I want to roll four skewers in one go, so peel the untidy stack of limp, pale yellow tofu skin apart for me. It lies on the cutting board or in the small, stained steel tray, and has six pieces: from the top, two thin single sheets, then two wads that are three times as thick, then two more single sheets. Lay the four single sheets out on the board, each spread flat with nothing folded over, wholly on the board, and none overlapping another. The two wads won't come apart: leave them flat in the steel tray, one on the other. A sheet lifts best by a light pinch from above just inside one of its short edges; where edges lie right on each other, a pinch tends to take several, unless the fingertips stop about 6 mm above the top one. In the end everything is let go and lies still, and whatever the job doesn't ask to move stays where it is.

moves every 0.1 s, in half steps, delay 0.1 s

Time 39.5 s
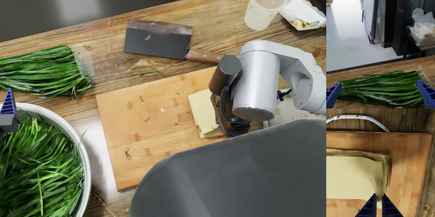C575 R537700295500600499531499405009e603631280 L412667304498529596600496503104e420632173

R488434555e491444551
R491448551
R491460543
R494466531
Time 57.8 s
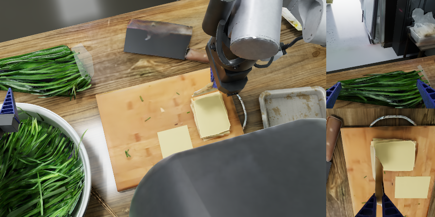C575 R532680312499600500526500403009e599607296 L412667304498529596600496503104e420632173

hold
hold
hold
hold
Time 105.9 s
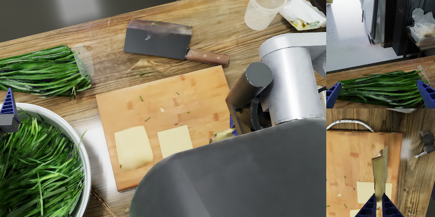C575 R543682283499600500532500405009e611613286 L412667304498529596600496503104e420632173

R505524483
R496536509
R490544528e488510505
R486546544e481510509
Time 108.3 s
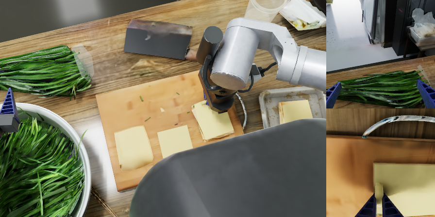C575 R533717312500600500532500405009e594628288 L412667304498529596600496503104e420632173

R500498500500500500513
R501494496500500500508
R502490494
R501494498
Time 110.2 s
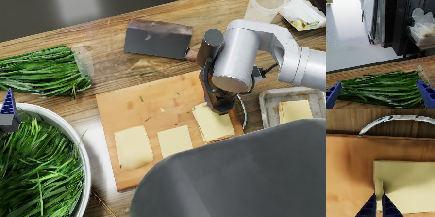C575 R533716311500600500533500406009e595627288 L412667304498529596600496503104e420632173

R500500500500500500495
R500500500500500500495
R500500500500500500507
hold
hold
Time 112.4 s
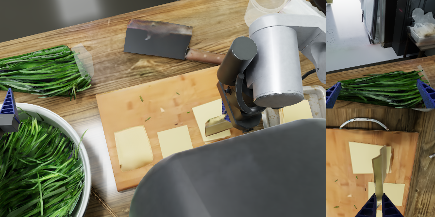C575 R539684294500600500533500405009e607614289 L412667304498529596600496503104e420632173

hold
hold
hold
hold
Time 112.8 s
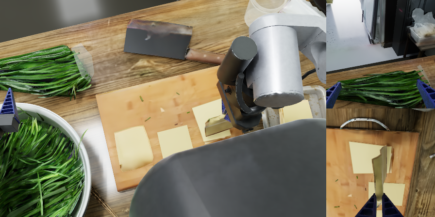C575 R539684295500600500532500405009e607614289 L412667304498529596600496503104e420632173

hold
hold
hold
hold
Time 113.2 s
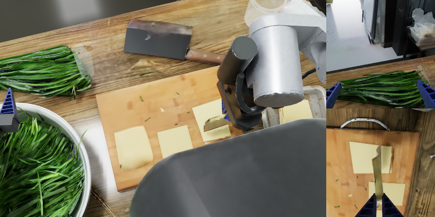C575 R539684295500600500533500405009e607614289 L412667304498529596600496503104e420632173

hold
hold
hold
hold
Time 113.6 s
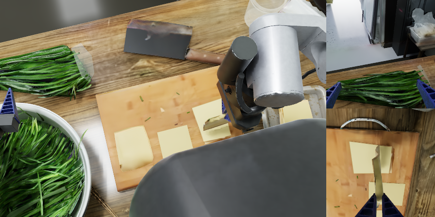C575 R539684295500600500533500405009e607614289 L412667304498529596600496503104e420632173

hold
hold
hold
hold
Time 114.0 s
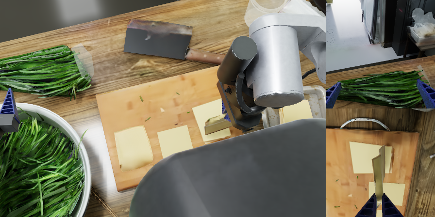C575 R539684295500600500533500405009e607614289 L412667304498529596600496503104e420632173

hold
hold
hold
hold
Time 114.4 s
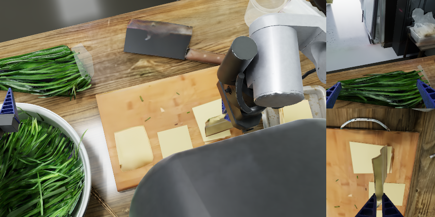C575 R539684295500600500533500405009e607614289 L412667304498529596600496503104e420632173

hold
hold
hold
hold
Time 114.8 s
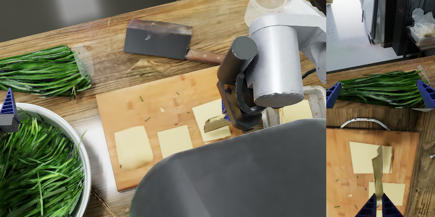C575 R539684295500600500533500405009e607614289 L412667304498529596600496503104e420632173

hold
hold
hold
hold
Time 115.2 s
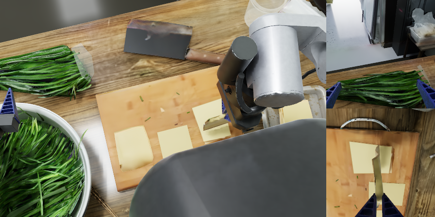C575 R539684295500600500533500405009e607614289 L412667304498529596600496503104e420632173

hold
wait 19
R488500497
R475498493500502500500
R457500491498504499500
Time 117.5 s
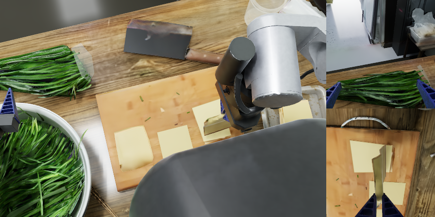C575 R536684294500600500532500405009e604614291 L412667304498529596600496503104e420632173

R447500490
R437502487500504500500e441498528
R433502486e435492528
R447500488
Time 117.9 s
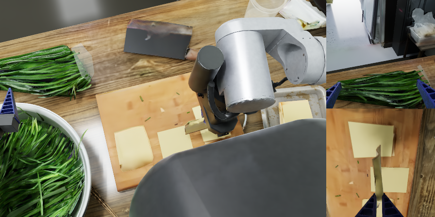C575 R524684292500600500529500404009e593616295 L412667304498529596600496503104e420632173

R451502489500502500500
R449502491
R453512498500504500500e453490512
R462522511e464488511
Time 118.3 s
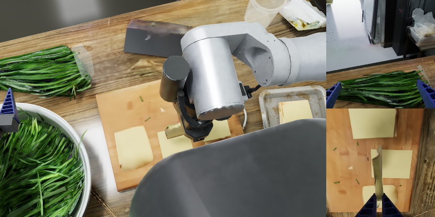C575 R513684290499600500527500404009e583617297 L412667304498529596600496503104e420632173

R479536525
R487544534
R490546545
R487546550
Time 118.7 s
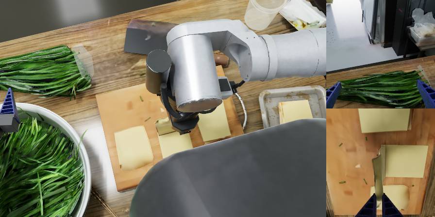C575 R509692297499600500528501404009e578617298 L412667304498529596600496503104e420632173

R492532539
R492532537
R488540546
R491536543
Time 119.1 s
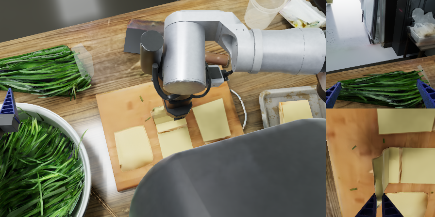C575 R507699306499600500528500404009e575619297 L412667304498529596600496503104e420632173

R491538541
R488546544
R493544542
R494546540
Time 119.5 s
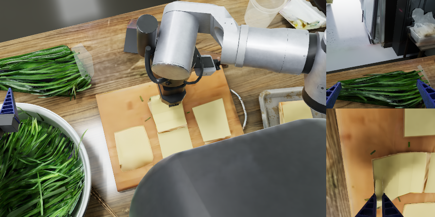C575 R505707315499600500528500404009e569621296 L412667304498529596600496503104e420632173

R491550541
R495532526
R498524514
R496530514
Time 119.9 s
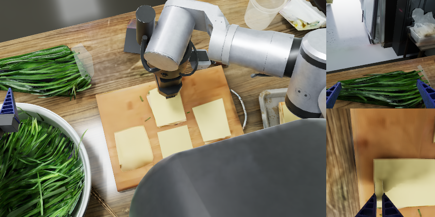C575 R503714321499600500527501404009e563623295 L412667304498529596600496503104e420632173

R499528510
R501518504
R501508498498502499514
R501500498498502499514
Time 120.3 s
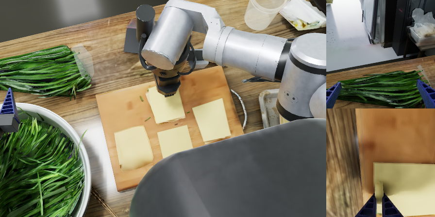C575 R503718323499600500527501404013e561624294 L412667304498529596600496503104e420632173

R501468496498500499508
R501438498
R496454501
R494486498e504504499
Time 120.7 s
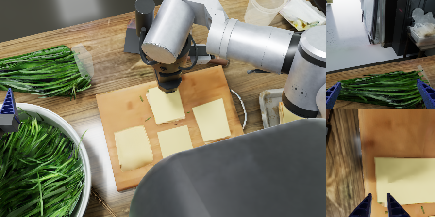C575 R503710323500600500527500404022e562622295 L412667304498529596600496503104e420632173

hold
R499502496
hold
hold
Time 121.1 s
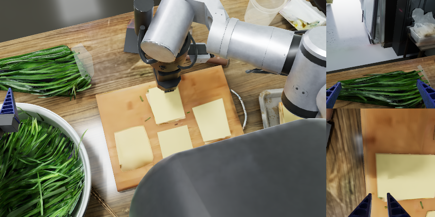C575 R503710322500600500527500404022e565621296 L412667304498529596600496503104e420632173

R519488497
R537472493
R554468492
R559470487
R557476488
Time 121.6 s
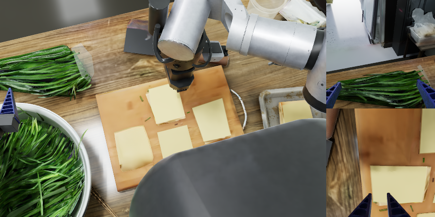C575 R514704321500600500526500404022e575620297 L412667304498529596600496503104e420632173

R553476489
R559474489
R556476490
R557478488
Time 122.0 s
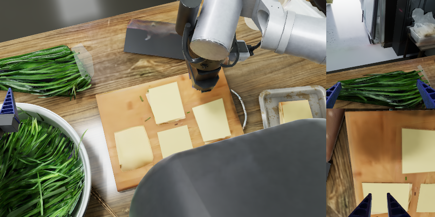C575 R526699319500600500527500404022e588617296 L412667304498529596600496503104e420632173

R561474487e563492481
R556476490e557492482
R554476492
R561474489
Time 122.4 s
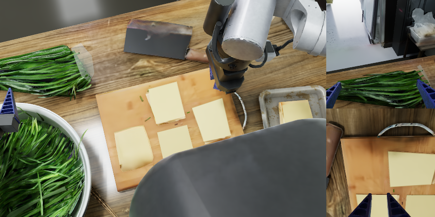C575 R538694317500600499527499404022e600614293 L412667304498529596600496503104e420632173

R556476490
R554476490
R560474491
R558478493
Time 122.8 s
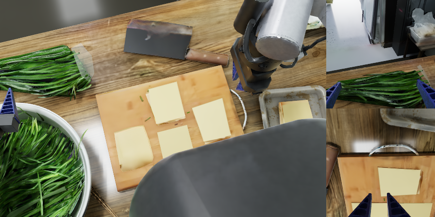C575 R551689315500600499527499404022e611608288 L412667304498529596600496503104e420632173

R552478493
R548480492
R543482495
R535486495
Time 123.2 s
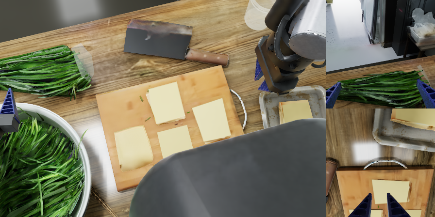C575 R561685313500600499527499404022e620602283 L412667304498529596600496503104e420632173

R521490497e517494484
R526480496e520486480
R539468494
R527478499
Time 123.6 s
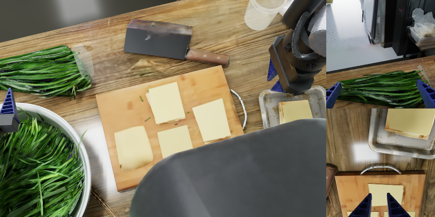C575 R568681312500600499527499404022e624598280 L412667304498529596600496503104e420632173

R506494502
hold
hold
hold
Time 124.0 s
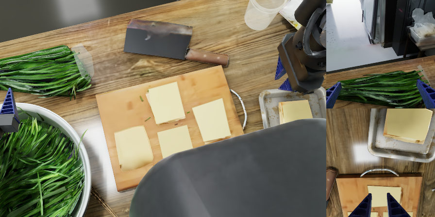C575 R569680312500600499527499404022e625596278 L412667304498529596600496503104e420632173

hold
hold
hold
hold
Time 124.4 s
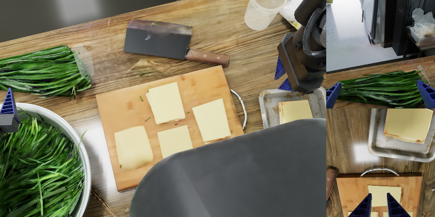C575 R568680312500600499527500404022e625596279 L412667304498529596600496503104e420632173

hold
hold
hold
hold
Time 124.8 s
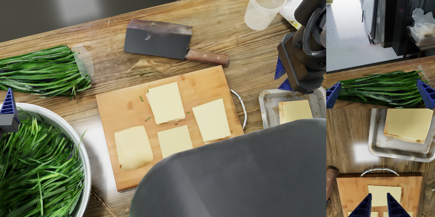C575 R568680312500600499527500404022e625596279 L412667304498529596600496503104e420632173

hold
hold
hold
hold
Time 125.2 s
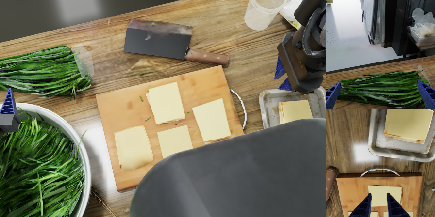C575 R568680312500600499527500404022e625596279 L412667304498529596600496503104e420632173

done
